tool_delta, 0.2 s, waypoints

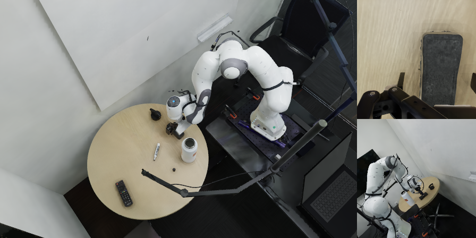R -13 1553 720, 3 100 -2, -72 1 -69, 87. Camera 1582, 0 89 46, 100 0 0

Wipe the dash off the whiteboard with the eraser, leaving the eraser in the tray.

R496502505499496500499
